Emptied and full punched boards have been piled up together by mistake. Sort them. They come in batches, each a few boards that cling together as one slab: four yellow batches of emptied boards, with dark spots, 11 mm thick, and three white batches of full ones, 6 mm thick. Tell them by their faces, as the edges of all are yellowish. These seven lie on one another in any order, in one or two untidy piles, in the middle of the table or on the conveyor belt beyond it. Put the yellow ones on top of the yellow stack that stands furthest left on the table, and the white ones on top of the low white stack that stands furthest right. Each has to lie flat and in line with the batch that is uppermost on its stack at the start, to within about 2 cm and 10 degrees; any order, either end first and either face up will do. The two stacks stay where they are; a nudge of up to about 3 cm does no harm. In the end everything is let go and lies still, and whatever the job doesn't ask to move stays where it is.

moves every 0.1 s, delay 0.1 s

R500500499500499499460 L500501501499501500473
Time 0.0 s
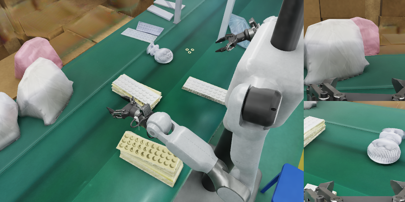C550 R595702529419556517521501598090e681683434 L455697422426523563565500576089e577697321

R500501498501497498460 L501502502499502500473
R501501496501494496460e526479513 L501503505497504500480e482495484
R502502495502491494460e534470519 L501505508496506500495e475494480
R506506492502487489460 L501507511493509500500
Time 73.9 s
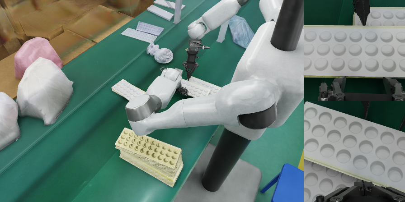C550 R561744499493592462402499518000e630607524 L547741476529581551587500451063e493651364

R525493488497495502500 L539491510505501497500e503501513
R534495488497494501500 L547490510505501497500e504500517
R519495488497496502500 L532489510505502498500
R518495487497496502500 L532489509505501498500
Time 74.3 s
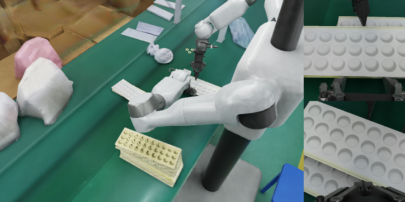C550 R572744500495592462401500511000e640607524 L559741477530579553587499451063e494652367

R524494488497495502500 L537491510505500498500e505503514
R533495488496495502500e540509492 L546490510505501497500e507503519
R532496488496495503500e541510490 L544491510506502498500
R530498487496496503500 L543493510506501497500
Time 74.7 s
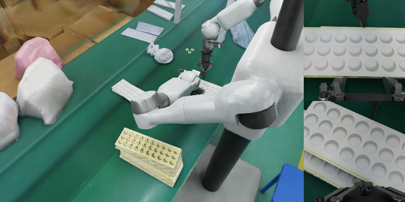C550 R587744501498592462400499503000e652609521 L574741477532577556587499451063e497655372

R517497486497497502500 L530493508505500497500
R509500486497498502500 L522494509504500498500e504498514
R508502487497497503500 L521497510504500499500e504496517
R505505486496498503500 L518499509504501499500
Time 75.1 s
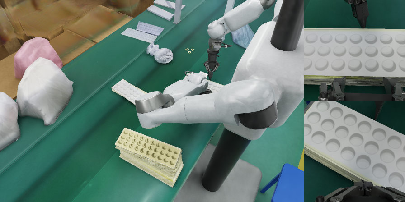C550 R594746502500593462400500499000e658611519 L581743478532575557588499452063e499657374

R499506485496500502500 L511500509504501498500
R494504486497500502500 L507498510504501499500
R493501487497499502500 L506496510503500499500
R495500490498500502500 L506494508
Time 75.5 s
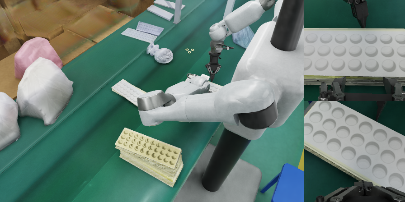C550 R596749501500592462400500499000e658611519 L582747477533575557587499451063e500657377

R497499493498500501500 L505495506502500499500e500494507
R500498496498500500500 L503496502e498493507
R502499499499500500500 L500498499501501501500
R502497502 L497497496
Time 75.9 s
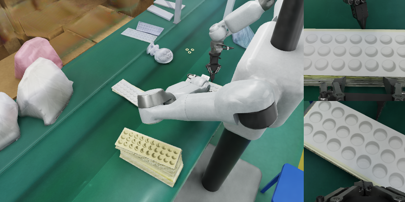C550 R596749501501592461400500499000e658611519 L583746477533574558587499451063e500656377

R503496506 L495496493
R502490506 L495491493
R501485505 L496485495
R497482502 L498481499
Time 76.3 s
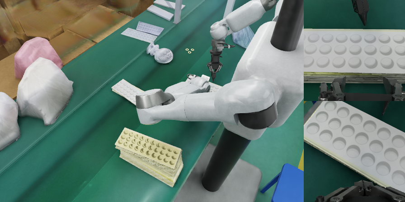C550 R599745503502592461400501498000e662612518 L582742475533574558587499451063e498653376

R496482500 L498482500
R496488499 L499489501e495488504
R496495499 L498495500e497490505
R497498499 L498499500
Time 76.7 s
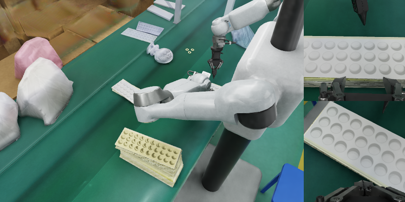C550 R598742503501592461400500499000e666613516 L582738475533574558587500451063e497651376

R498499499
R498499499
R498499499
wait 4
R494500500500501500500 L494500499
R489500499500502500500 L488500499499501500500
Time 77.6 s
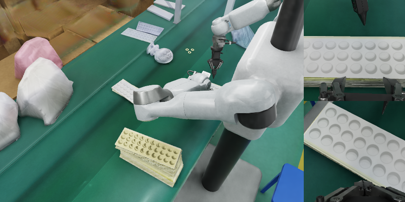C550 R596741503499592461400499501000e664612517 L581738475533574558587499451063e495648376

R479500498500504500500 L474501498498501501500
R470501497500506499500 L464501498498501502500
R476501499501503499500 L469501499e491480496
R476501499501502499500 L470501499498501502500e491479497
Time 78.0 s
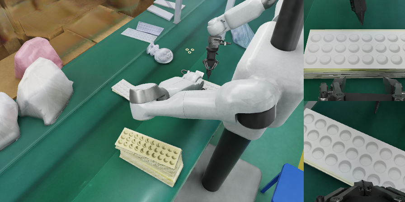C550 R587741502496592461400499507000e657610520 L571738474533576556586500450063e493643374

R471501497500505499500 L467501497498502501500
R466501497500506499500 L457501498498501502500
R479501498 L471502498
R479502498501502500500 L473500499499500502500
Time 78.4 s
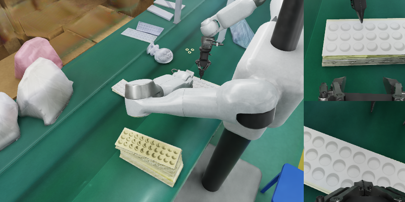C550 R575741500493592461401499515000e645608523 L558738473533578553585499447063e489636371

R472502497501505500500 L470501497498501501500
R465501496500506500500 L458501498498501502500
R478501498 L471501499
R479502498501502499500 L471501498499500502500
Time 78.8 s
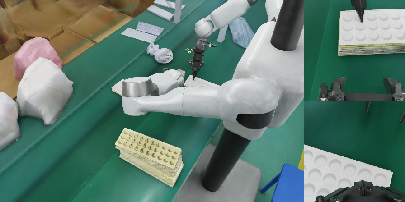C550 R564741499490592461402499522000e637607524 L547738472533580551584500446063e488632369

R472502497501505499500 L469501497498501502500
R463500495500505500500 L458501498498501502500
R477501497500503500500 L472500499
R478502498501503500500 L471501498498500502500
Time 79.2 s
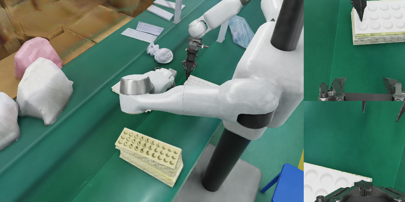C550 R553741498487592463405499530000e628607524 L535738471533581548583499444063e487627368

R472502497500505499500 L468501497498502502500
R464501495500506500500 L458500498498501503500
R476501497501503500500 L471501498
R478502496500503499500 L472501498499500501500
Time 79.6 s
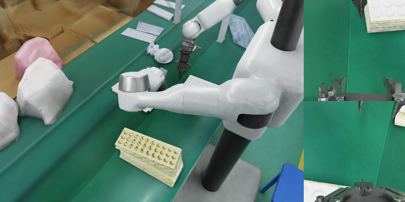C550 R543741496485592464407499536000e620608524 L524738470532583546582500443063e486625368

R471503496500505499500 L469502496498502501500
R464503495500506500500 L457502497498501503500
R477502496500503500500e485508498 L471501499e500502497
R477503497501503500500 L473503499499500501500e500505498
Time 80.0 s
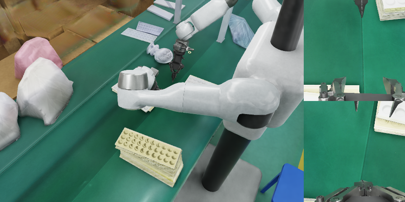C550 R531742495482592465410499544000e612610523 L512739469532585543581500441063e486623368

R471505496500505500500 L470504497498501500500
R464505493500506500500 L459504497498501502500
R477504496500503500500 L472503498
R476504495500503500500 L472503499498500502500
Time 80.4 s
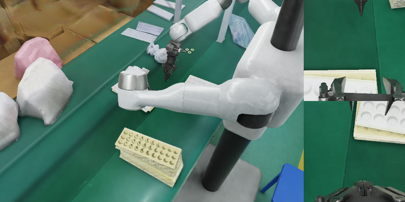C550 R520743494480592466413499550000e604613522 L501740468531586541580499440063e486624369

R470506496500506500500 L469505497498501502500
R463506493500506500500 L459506497498501503500e502510504
R477505495 L472505496e502511500
R476505495501503500500 L475504499499500501500
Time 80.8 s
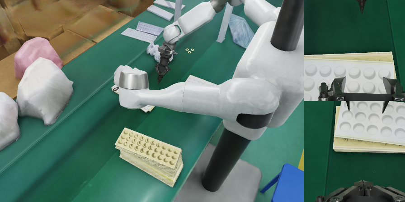C550 R509744493477592468418499557000e596616519 L489742467530588538578500438063e487626371

R471506496500505500500 L470504498498501501500
R466505493500505500500 L462506496
R476505495500504500500 L471505497499500501500
R480504494500503500500 L477505496498500501500
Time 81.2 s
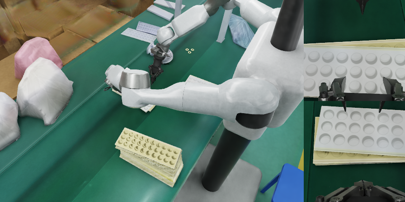C550 R499746491475592469422499562000e590619516 L478743466530588536577500437063e489629374

R482504496500503499500 L480504497
R482503496500502500500 L480504497499500502500e504512505
R485503496500502500500 L482505496e503512503
R489503497 L489503499
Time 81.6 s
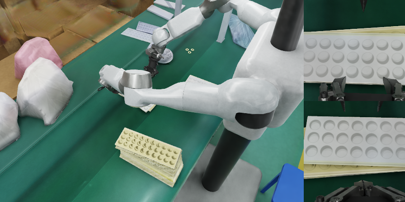C550 R493746490474592470424500565000e586621514 L472744465528589535577500436063e490631377

R490503497500501500500 L490502499499500500500
R494502498 L494501499
R496502498 L495502499
R495502498500501500500 L495503498
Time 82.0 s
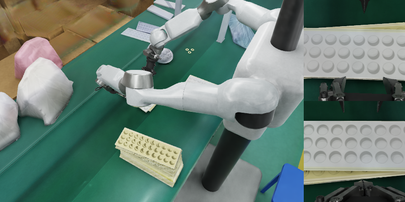C550 R490747490473592471425499566000e583622513 L469744466528590534577500436063e491633379

R494502498 L495503498
R495502498 L494502498499501500500
R495502498500501500500 L494502498
R496502497 L495502498e502507499
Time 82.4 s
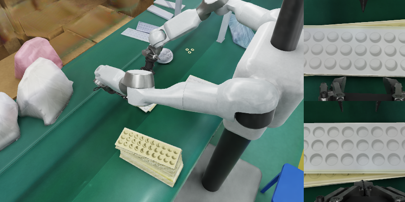C550 R488747490473592471426499567000e582622512 L467744465529590533576500435063e492634380

R497502498 L497503497e500506496
R499501499
hold
hold
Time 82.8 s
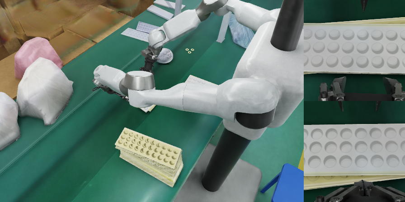C550 R488747490473592471426499567000e582623512 L466744465529590533576500435063e493636381

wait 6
R499503501 L498502503499500502500
R497505503500502500500 L497505505497501503500
R496511501 L500511507498501502500
R496515499 L501515505
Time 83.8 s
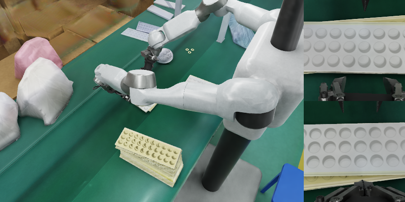C550 R487750490472592472427499568000e581625511 L466747467527591531576500435063e495638384

R497514496 L500515500
R497510497 L500510500
R497506498 L500506501
R497504499 L501504502
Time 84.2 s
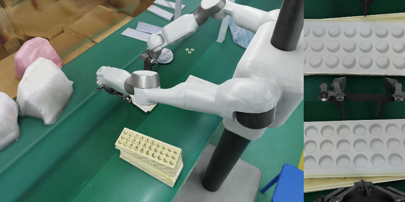C550 R486754489473592472427500568000e579627509 L466751468527591531576500435063e497641387

R497502498 L502503502
R496501498 L503502503
R497501497 L503501503
R497501496 L503501504
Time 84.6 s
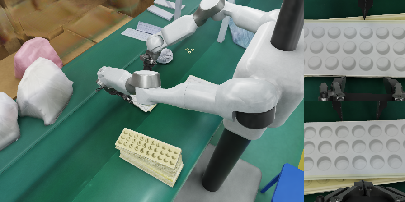C550 R485754488472592472427499569000e578628509 L467752469527591531576500435063e498641388

R496499494 L504500505
R495498491499499501500 L507499506501501499500
R493495488498498502500 L510498508502502498500e501506498
R491493485497498502500 L513497511503502498500e501506498
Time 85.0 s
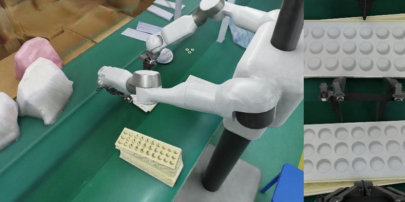C550 R485754488473592472427500569000e578628508 L467752468526592530576500435063e498642387

R492490487498499502500 L514493512503501497500
R492487487498499502500 L513490511502502498500
R492481487498498502500 L513484512502502498500
R492477488498498502500 L513480512502502498500
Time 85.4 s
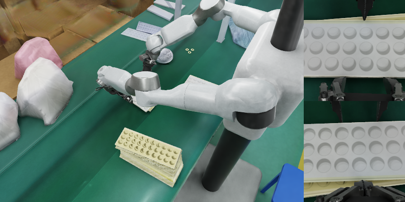C550 R485752488473592472427500568000e578627509 L467750468526592530576499435063e497641385

R492478488498499502500 L513481513503502498500
R493480489498499502500 L514483513503502498500
R493486488497499502500 L514490512503502498500
R493490489497499502500 L514493513503502498500
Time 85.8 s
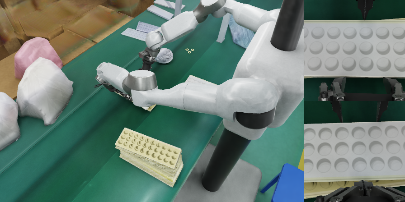C550 R485747488473592472427499568000e579624510 L467745468526592530576500435063e494638383

R493493488498499502500 L514496513503502498500
R492493489498499502500 L514495513502501498500
R493493488498499502500 L514495512502502497500
R493493488498498502500 L514495512503502497500e502504502
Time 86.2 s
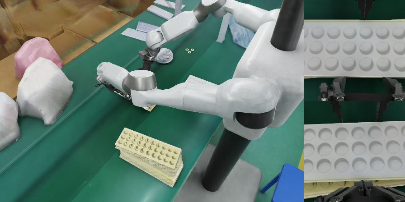C550 R485747488473592472427500568000e579624510 L467745468526592530576499435063e494638383

R492493488498498502500 L513496513503502498500
R492493488497499502500 L514497513503501498500
R492493488498499502500 L513497512502502498500
R493493487498498502500 L514497511502502498500
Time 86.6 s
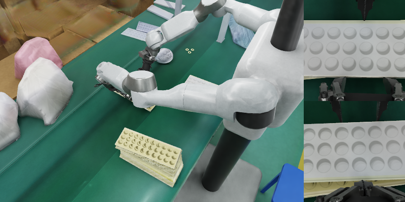C550 R485747488473592472427500569000e579624510 L467745468526591531576500435063e494638383

R493493487498498502500 L514497511502502498500
R493493487498498502500 L514497511502502498500
R492493487498499502500 L513496511502502498500
R492493487498499502500 L513496511502502498500
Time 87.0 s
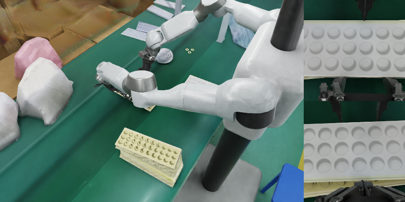C550 R485747488473592472427500569000e580623510 L467745468526592530576500435063e494638382

R496490487498498503500 L517493512503502498500
R499487488498497503500 L521490512503502498500
R510482490497495502500 L531485513503501497500
R518480492498494502500 L539481515504501496500
R526484493498493502500 L547483516505501496500
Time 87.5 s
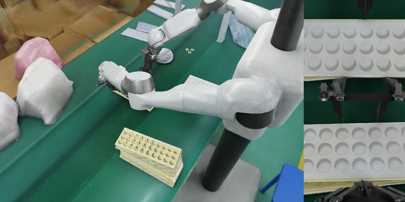C550 R490744488473592471425499566000e584620513 L473742468527591531577499437063e491636377

R530488493498492502500 L551486515505501496500
R526491492498493501500 L547489515505502496500
R526492492498493501500 L546490514505502496500e498507487
R528493492498492502500 L548491514505501496500e499510486
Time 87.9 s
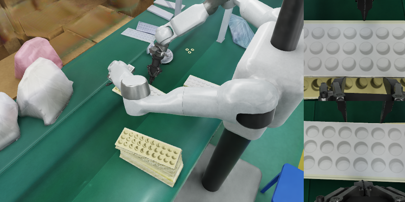C550 R503742490476592469418498558000e594616518 L487740469528589535579500438063e489636369

R532494492497492502500 L553492514505501496500
R533494492497492501500 L553492513505501496500
R533494492498492501500 L553491513505500496500
R532494492498492502500 L552492512505500496500
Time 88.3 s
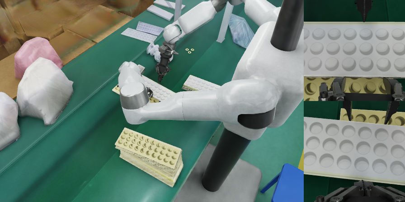C550 R516742492479592467414499551000e602613521 L500740470529588538580500440063e488638365

R533494491497492502500 L552491512505501496500
R533494491497492502500 L552490512505501496500
R532494492497492501500 L551490512506501496500
R532494491497492501500 L551491512506500496500
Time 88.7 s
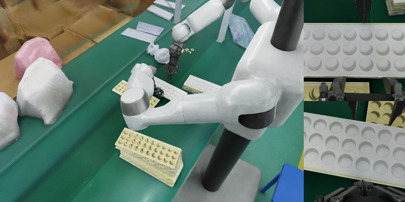C550 R532742493483592465409499541000e614611524 L517740472530586542582500442063e489643361

R532494492498492502500e531499504 L550490511505500496500
R533494491497493502500e532500503 L550489511505501496500
R532494491497493502500 L549489511505500496500e502504504
R532494491497493502500 L550490511506500496500e502504506
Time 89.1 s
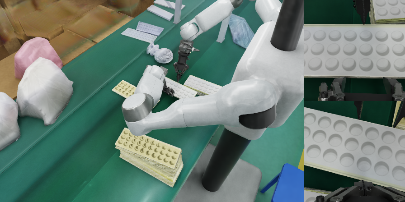C550 R547742495486592464405498532000e625610525 L532740473531583546583499445063e491647360

R532494490497493502500 L548491510505501498500
R533495490497492501500 L549491511505500497500
R534495491497492501500 L550490511505500496500
R532495491497493502500 L547489511506500497500e504504511
